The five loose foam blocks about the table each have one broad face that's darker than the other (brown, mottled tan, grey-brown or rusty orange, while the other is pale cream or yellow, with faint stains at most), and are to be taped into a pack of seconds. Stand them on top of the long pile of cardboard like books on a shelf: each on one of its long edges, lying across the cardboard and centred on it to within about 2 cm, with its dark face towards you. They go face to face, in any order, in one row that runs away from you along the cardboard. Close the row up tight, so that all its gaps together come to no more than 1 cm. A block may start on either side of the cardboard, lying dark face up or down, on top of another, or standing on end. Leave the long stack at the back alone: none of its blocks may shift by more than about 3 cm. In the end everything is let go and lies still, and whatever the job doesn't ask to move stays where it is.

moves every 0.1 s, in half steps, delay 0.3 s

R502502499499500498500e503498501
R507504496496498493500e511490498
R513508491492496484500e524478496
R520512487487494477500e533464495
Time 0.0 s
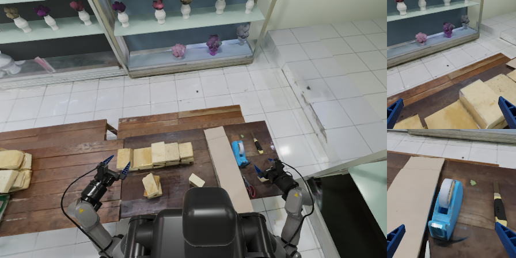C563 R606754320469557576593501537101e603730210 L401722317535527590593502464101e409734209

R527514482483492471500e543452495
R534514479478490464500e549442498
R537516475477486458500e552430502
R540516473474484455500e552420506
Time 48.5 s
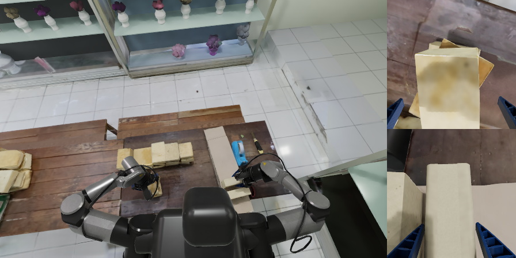C563 R567784297445582487477500597058e624690253 L430776288507598484410499456101e385684253

L504530495e503502508
L500518500
R506490501 L503514501
R511480502 L503516501
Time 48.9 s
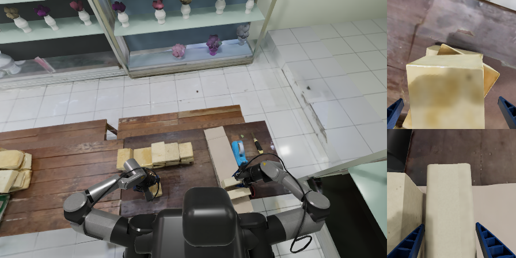C563 R567784297445582487477500597058e625689253 L431782286507598484410499456101e385686254

R513474506 L502512499499502498460
R512476504 L502504499499500498460
R511478505 L502500499500500500460
R509478506 L502500499500500500460
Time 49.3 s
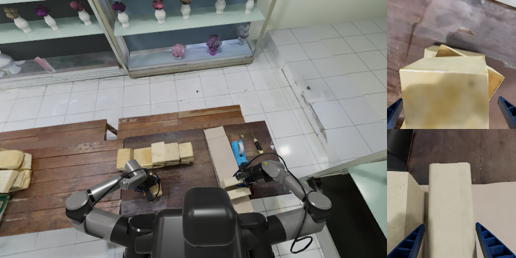C563 R569781297445582487478501597058e625687252 L431784286507598484410500457077e385687255

R508480504 L502500499500500500460
R508482504 L500500500500500500460
R508484504 L500500500500500500460
R503488505 Le501488504
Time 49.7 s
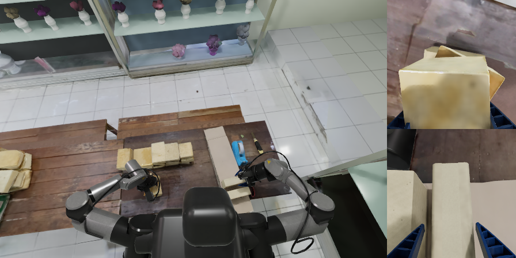C563 R571777297445583487478501597058e625685252 L431784286507598484410500457066e385687255

R501492504 Le501488504
R501496504
R499496503 L500496500
R499496503 L500492500
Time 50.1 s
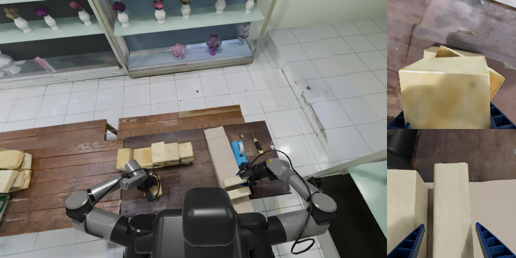C563 R572775297445583487477500597058e625683251 L431784286507598484410500457065e386686255

R499498503 L500488500
L501488502
L499488503
L498488501
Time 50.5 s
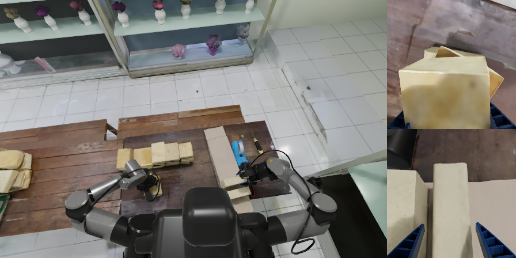C563 R572775297445583487477500597058e625683251 L431783286507598483410500457065e385685255

L498488501
L501490502
L501490502
L501488502
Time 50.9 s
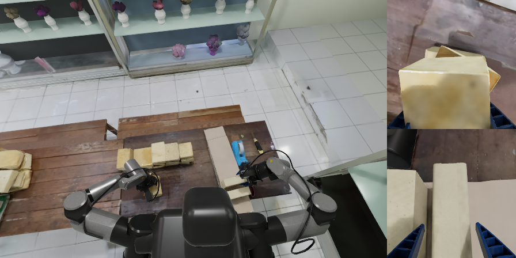C563 R572775298445583487477500597058e625683251 L431781286507598483410499456065e385684255

L499488503
L499488503
L498492501
L500496500
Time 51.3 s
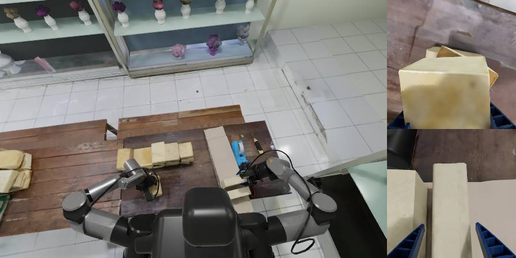C563 R572775298445582487477500597058e625683251 L431779286507598483410500457065e385683254

L501498502e502486503
Le502486503
hold
hold
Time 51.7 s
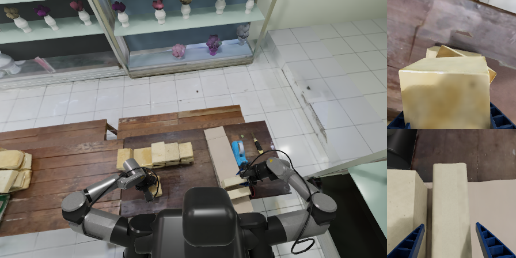C563 R572775298445582487477500597058e625683251 L431778286507598483410500457065e385682254

hold
L533496502501508490490e503506508
L619482505498528465490e511536527
L716454502500550435490e526574550
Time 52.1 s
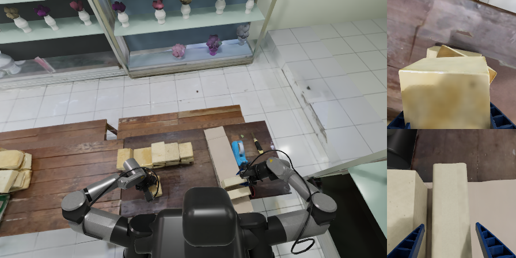C563 R572775298445582487477500597058e625683251 L431778286507598484410500457065e386683256

L766414490502562417490e539596558
L756380475506560412490e550598553
L703370469509550420490e548584540
L620404477508530447490e533554521
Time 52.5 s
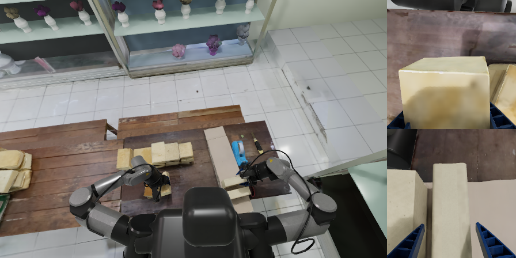C563 R572775298445582487477500597058e625683251 L469768285540588476408538487065e390693262

L545460492503510479490e516522509
L509492496
L502500496
hold
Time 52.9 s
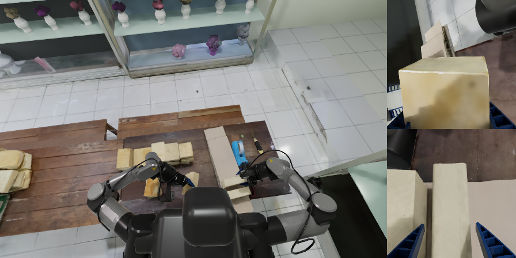C563 R572775298445582487477500597058e625683252 L497749281565569467430571509065e397705268

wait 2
R453484510510484508500e497510509
R345438527536442529500e486536536
R236374523569398550500e467558570
R319404510549432534500e476538550
R329386482555428535500e467532558
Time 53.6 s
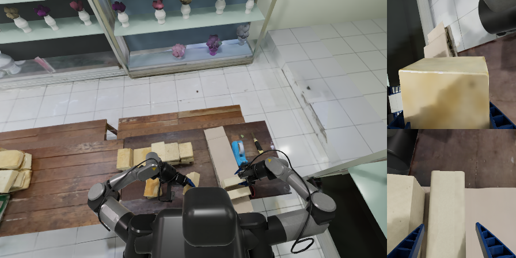C563 R559770300441579485461487591058e624686255 L497749281565568466430571509065e397706268

R309362452576406541500e451536574
R341374446563424537500e454526564
R441448472526470514500e480508528
R489490495506494501500
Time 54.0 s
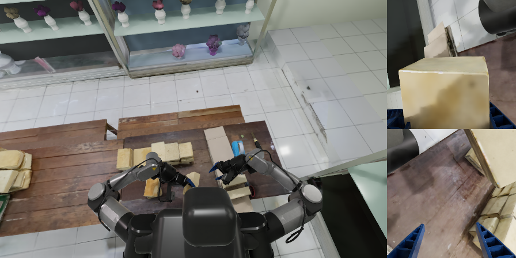C563 R516744297429567479430437534058e618694266 L497749281565568466430571510065e397706268

hold
hold
hold
hold
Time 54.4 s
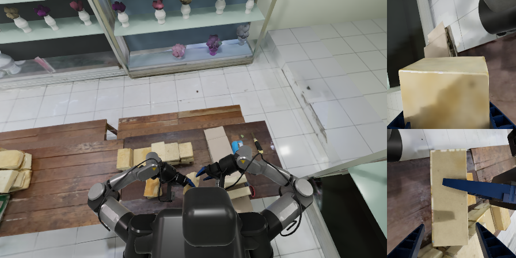C563 R509738293428566477430430517058e614696272 L497749281565568466430571510065e397706268

R497502499500500500505
R497504499500500500505
R491508497500500500514
R487514494500500500512
R483518492498498501510
R480520492498500501505 Le496484505
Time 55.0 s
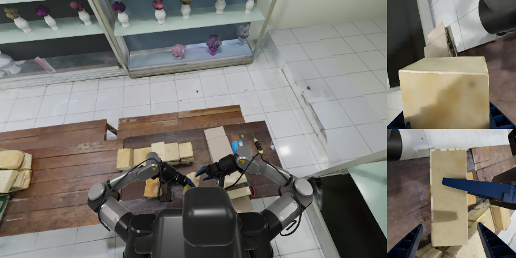C563 R508739294428566477430430517067e613697272 L497749281565568466430571510065e397705268

R478522493 Le496482505
R486514490 L497502502
R486514490
R482518491
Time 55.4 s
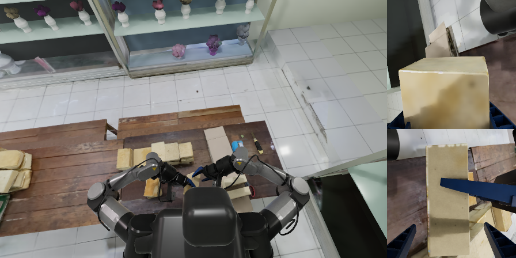C563 R504742293428566477431430517077e612699273 L497749281565568466430571510065e397705269

R478520488
R483514492
R486512493500498500495
R487514494500500500495
